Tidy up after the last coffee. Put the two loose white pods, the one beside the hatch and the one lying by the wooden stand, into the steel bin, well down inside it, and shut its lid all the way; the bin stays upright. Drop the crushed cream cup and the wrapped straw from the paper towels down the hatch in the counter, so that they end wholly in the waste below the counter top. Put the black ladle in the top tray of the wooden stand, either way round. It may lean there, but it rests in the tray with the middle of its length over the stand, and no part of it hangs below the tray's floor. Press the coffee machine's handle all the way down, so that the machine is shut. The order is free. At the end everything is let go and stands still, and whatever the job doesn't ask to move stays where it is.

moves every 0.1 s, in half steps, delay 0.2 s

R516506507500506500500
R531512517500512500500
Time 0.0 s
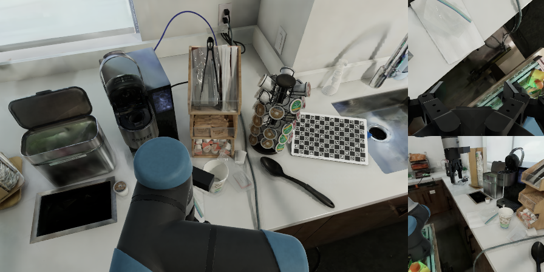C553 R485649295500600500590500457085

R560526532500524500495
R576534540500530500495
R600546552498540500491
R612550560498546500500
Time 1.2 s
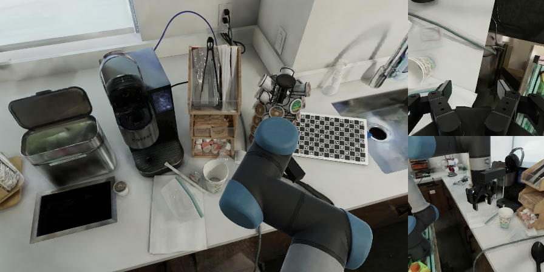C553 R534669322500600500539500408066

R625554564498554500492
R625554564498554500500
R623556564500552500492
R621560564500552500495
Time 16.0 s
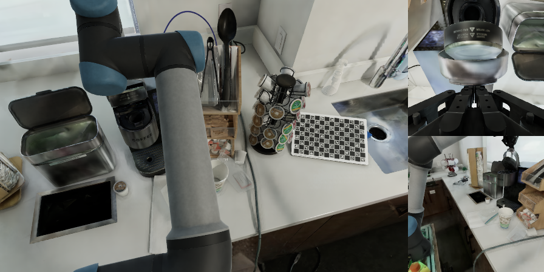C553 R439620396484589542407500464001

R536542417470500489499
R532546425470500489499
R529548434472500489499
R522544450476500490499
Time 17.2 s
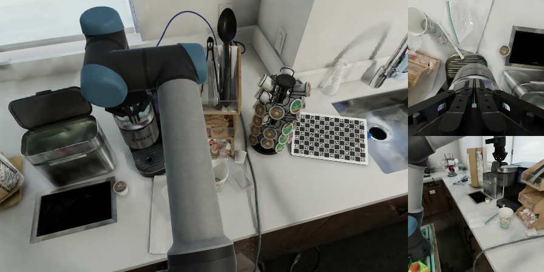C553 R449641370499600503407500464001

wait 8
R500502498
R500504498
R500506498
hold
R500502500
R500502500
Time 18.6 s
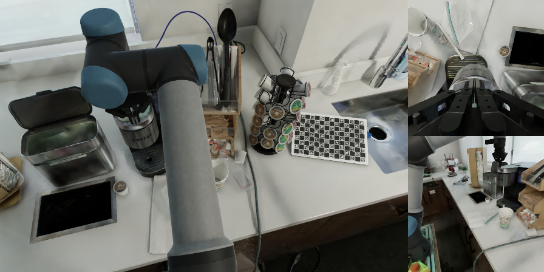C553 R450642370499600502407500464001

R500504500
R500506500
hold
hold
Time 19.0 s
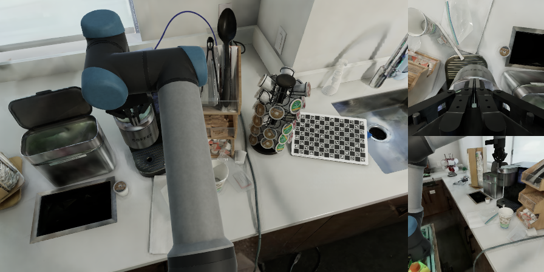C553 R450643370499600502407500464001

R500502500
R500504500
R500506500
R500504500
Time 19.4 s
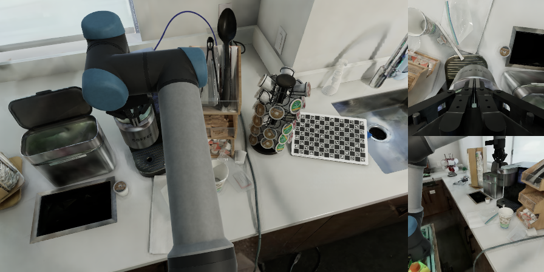C553 R450643370499600503407500464001

R500506500
R500508500
R500510500
R500500500
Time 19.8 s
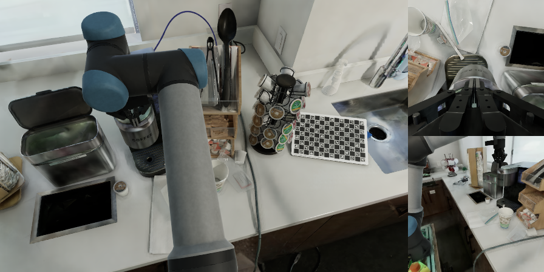C553 R450643369499600503407500464001

hold
hold
R500508502
R500508502
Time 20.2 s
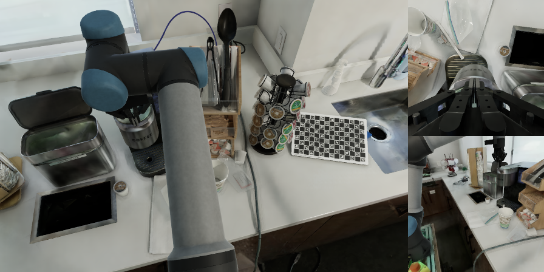C553 R450642369499600503407501464001

R500506502
R500504502
hold
hold
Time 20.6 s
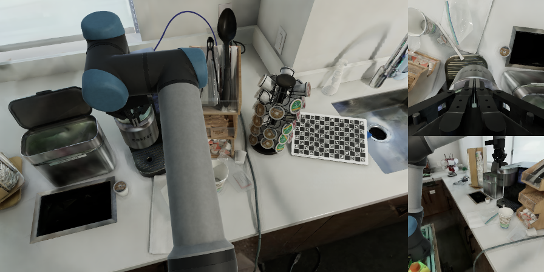C553 R450643369499600503407500464001

hold
hold
R506490479506510499514
R515480459510520498500
R535494423517538495510
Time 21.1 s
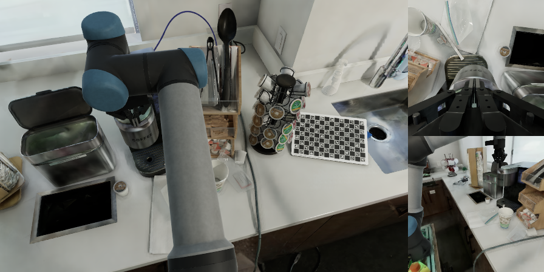C553 R450643369499600503406500465001

R549516406519546495500
R571556406525556494504
R581576427527560493508
R590602470529562493516
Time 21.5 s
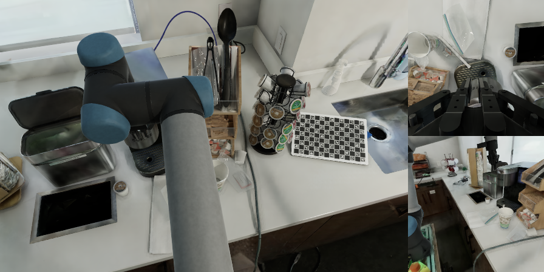C553 R456645356504599512401506487011

R591610498527562493509
R591618521527560493516
R589618521525560494508
R568626527527560493516
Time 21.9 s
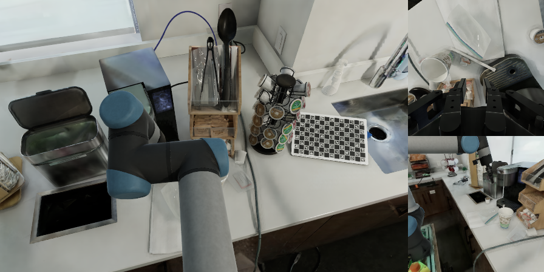C553 R472664352515596525404509526027

R551634534525560494509
R517640540525558492515
R500638545521554494507
R497624541517540495509
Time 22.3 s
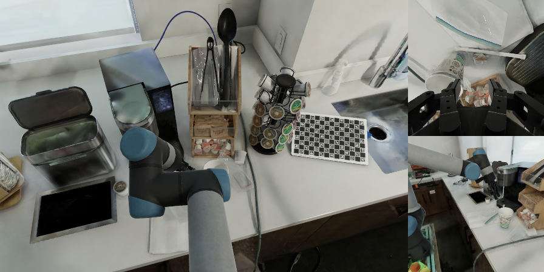C553 R483688357530590531421505561043

R510610537512526498500
R519582527506512497500
R520566521
R514534510
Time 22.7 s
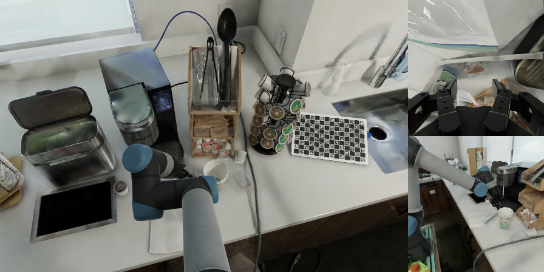C553 R484709365540586532437500578052

R507514503
hold
hold
R506504499
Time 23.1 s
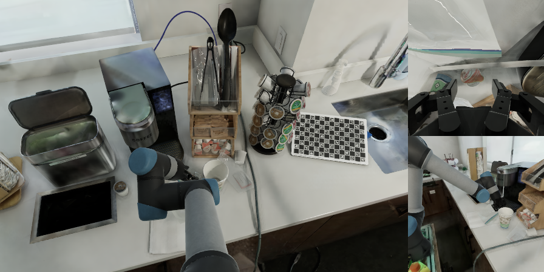C553 R486716367541586532438500579052

R510510496
R512516498
R510518500
R509518505
R509518505
R509518505
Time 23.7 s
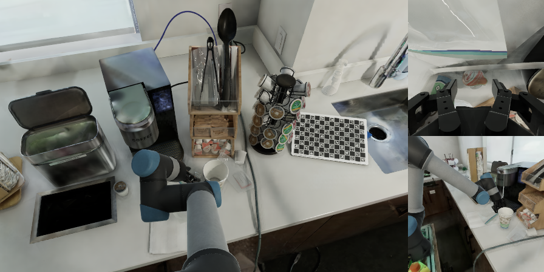C553 R488718367541585532439500579052

R509518505
R507516505
R507514503
R504508501500500500460
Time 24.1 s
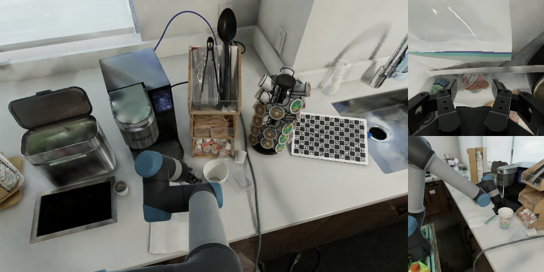C553 R489721368541585532439500579052

R502504500500500500460
R502502500500500500460
R502502500500500500463
R500502500500500500470
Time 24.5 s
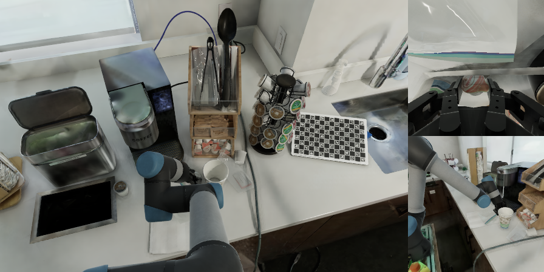C553 R490722368541585532439500579037

R500502500500500500471
R500500500500500500471
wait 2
R495478495
R488456492
R472426478
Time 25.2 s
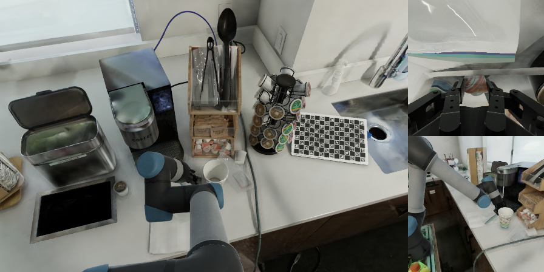C553 R490723368541585532439500579029

R458408471
R431398455497492505490
R414398448491486508490
R394412441486478511490
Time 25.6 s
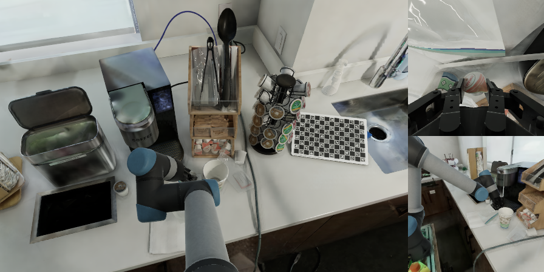C553 R485711363541586531438501579029

R387424443484476511490
R371452449484472513490
R365472457484472513490
R358494464484472513490
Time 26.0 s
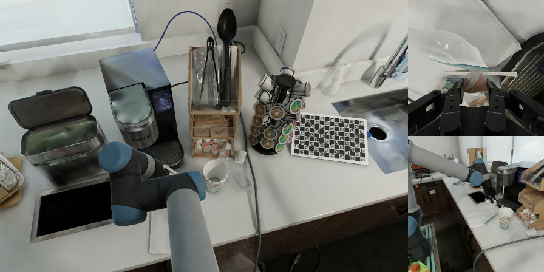C553 R467698353532591527429505570029

R358504468484474513490
R357512470484474513490
R357516470482474513490
R359528474482474513490
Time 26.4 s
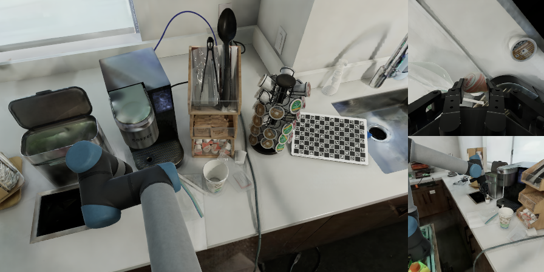C553 R442697346520596521417505556029

R360540478482472513490
R370560486482472513490
R377572491480472512490
R398580499482476511490
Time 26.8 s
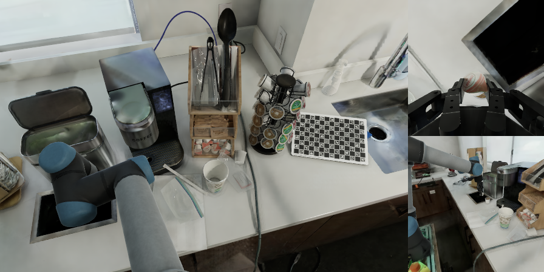C553 R417704341509599512409504541029

R413578503485478509490
R440562506491482508490
R454546506493486505490
R476522504497494505490
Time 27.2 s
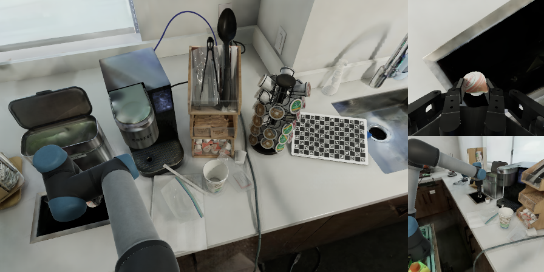C553 R399718341502600502404502527029

R486506502
R496496501
R496496501
R498496500500500500521
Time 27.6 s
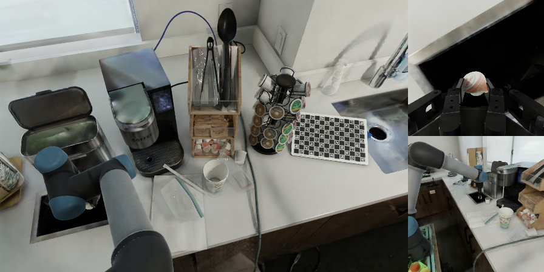C553 R395723342500600499403500523029

R498496500500500500521
R498496500500500500521
R498498500500500500515
hold
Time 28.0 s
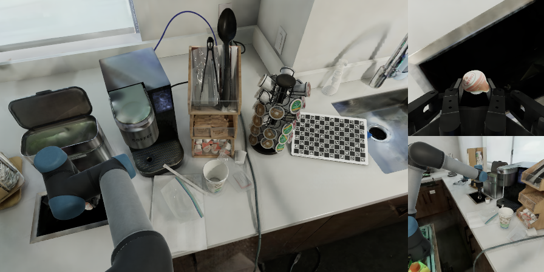C553 R395722341500600499403500523041

hold
hold
hold
hold
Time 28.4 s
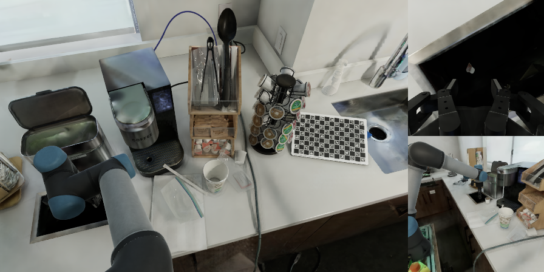C553 R395722342500600499403500523050

hold
hold
hold
hold
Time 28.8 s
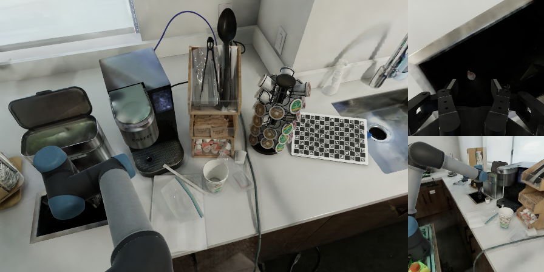C553 R395722342500600499403500523050

R508478501502490500500
R516456499502482502500
R536420498504468501500
R554404495504462501500
R584394492504452501493
R603398488505450503493
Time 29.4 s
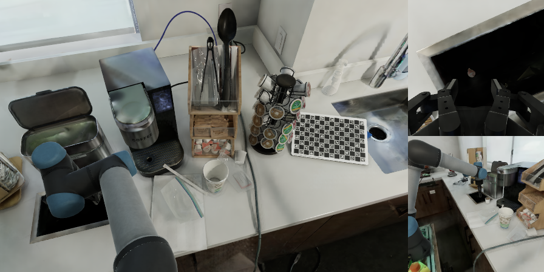C553 R398714341499600500401499510050

R626418498505446503490
R636436511507446503500
R645460526506446501493
R648470531504448501500
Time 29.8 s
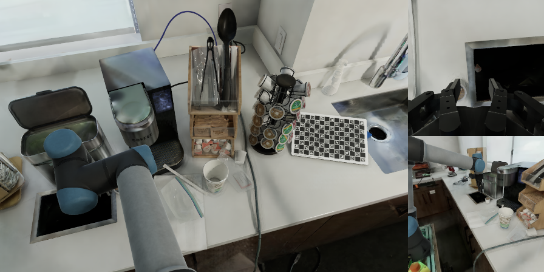C553 R417697340497600503402498478041

R648480535504448501493
R649482537505448503500
R639496553507446503493
R630508571507444503500
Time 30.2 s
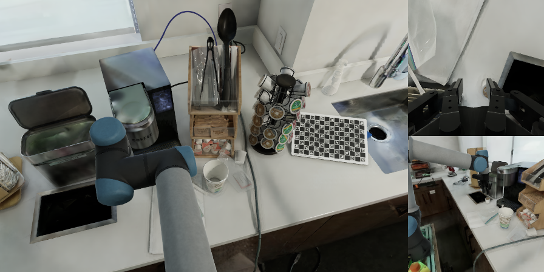C553 R443693346495600504415498447034

R607532589506446501493
R592548600504450501500
R561570585502462502500
R542582564502472502500
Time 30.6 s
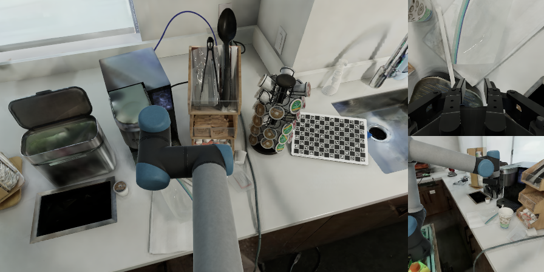C553 R464695359492600505438499421027

R518578531502488502500
R509566517
R502538502
R502518500
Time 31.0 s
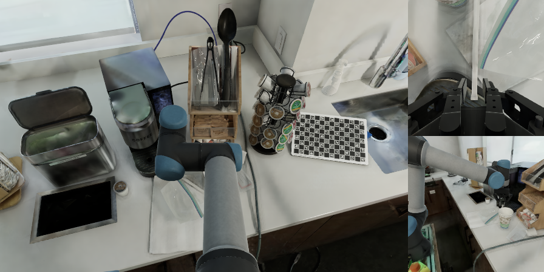C553 R471708370491599506451500413025

R502504498
R502502500
R502502500
R502502500
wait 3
R498508498
R493516497498502498500
R493520497498502498495
R494520499498502498495
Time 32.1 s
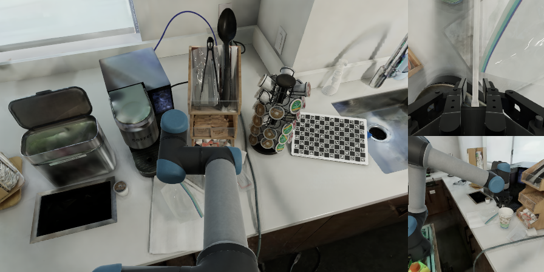C553 R471712370490599505451500413025

R496520501500502500495
R494522501
R496520501
R496518501
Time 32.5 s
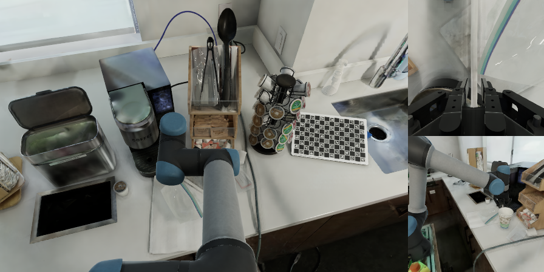C553 R470716370491599505449500414020

R498510500
R498504498
R498500498500498500479
R498500498500498500479
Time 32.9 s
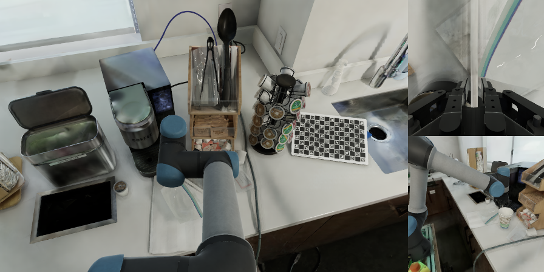C553 R470719370491599505449500414020

R498498500500500500480
R498498500500500500493
R498498500500500500492
R498500500500498500492
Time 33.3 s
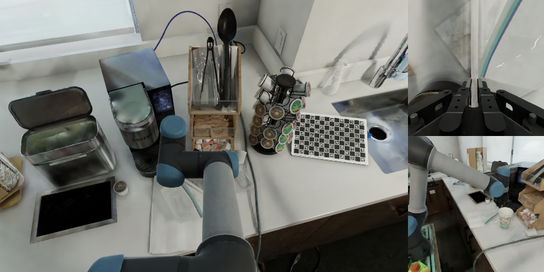C553 R470719370491599505449499414008

hold
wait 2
R500476498
R501454496
R500428490
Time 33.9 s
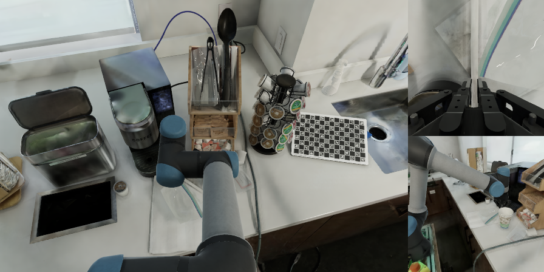C553 R470719370491599504450499413008

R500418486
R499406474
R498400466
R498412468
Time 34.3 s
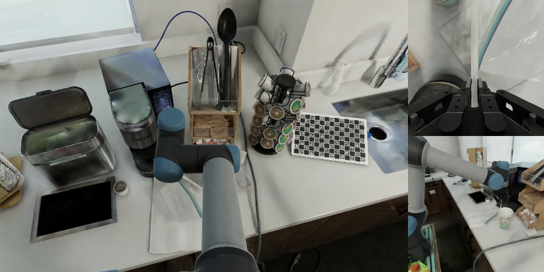C553 R469708367491600504450499413008

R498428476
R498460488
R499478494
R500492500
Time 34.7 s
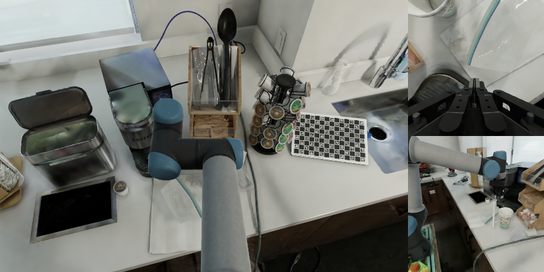C553 R469694362491600504450499413001

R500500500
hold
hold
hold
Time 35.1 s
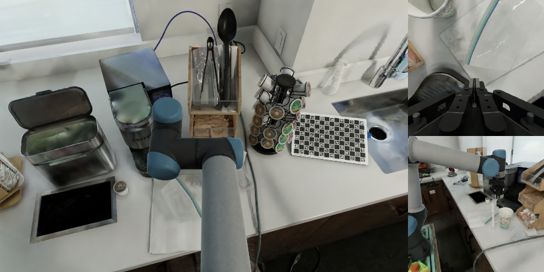C553 R469694362491600504450499413001

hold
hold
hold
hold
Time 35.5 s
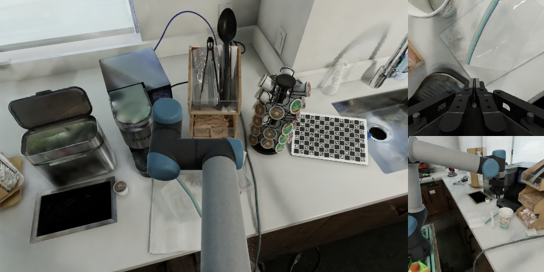C553 R469694362491599504450499413001

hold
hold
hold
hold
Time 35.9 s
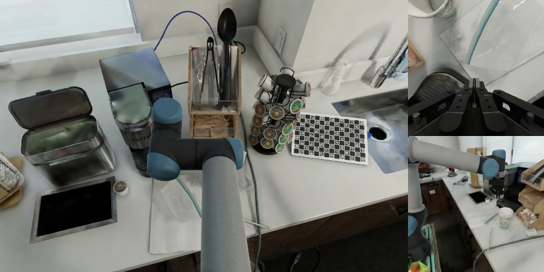C553 R469693362491599504450499413001

hold
hold
hold
hold
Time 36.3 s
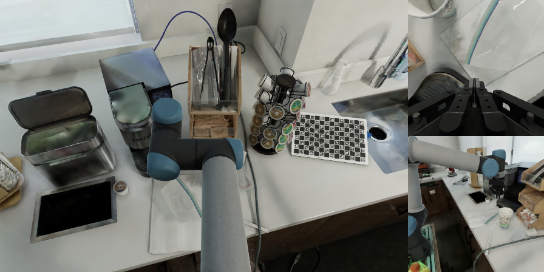C553 R469693362491599504450499413001

hold
hold
R513498483498500498499
R527496467
R551494440497496496514
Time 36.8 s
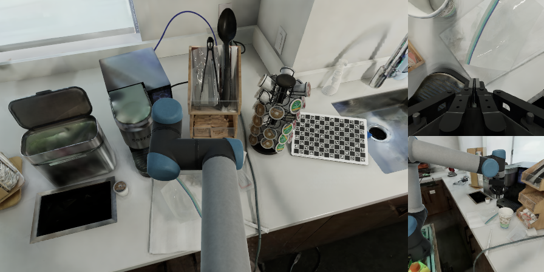C553 R469693362491599504450499413001

R563494428499494496500
R585496414499494494509
R598502412497494494500
R614512419497494494500
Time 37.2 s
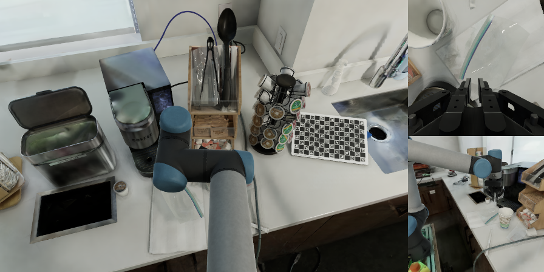C553 R478692351493600503452499412013

R620522428497494494505
R625532446497494494510
R628538455497494494510
R622550467497494494508
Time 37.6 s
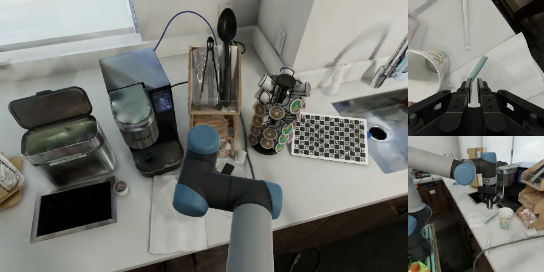C553 R497695337496600501455499411013

R617558470499496494500
R588570479
R566578484
R535574492
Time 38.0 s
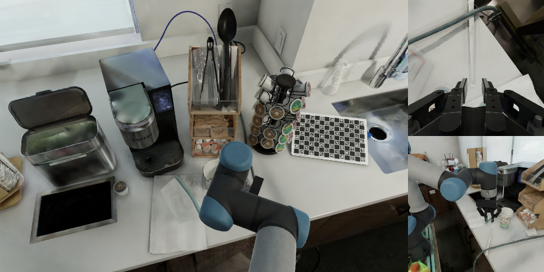C553 R519704331499600500458500409023

R524564496
R508538499
R504520497
R502504498
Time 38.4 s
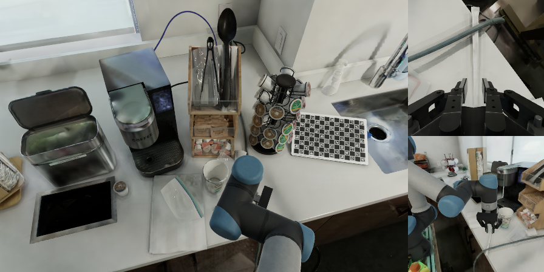C553 R525715330500600501458501409023

R502504498
R502504500
hold
hold
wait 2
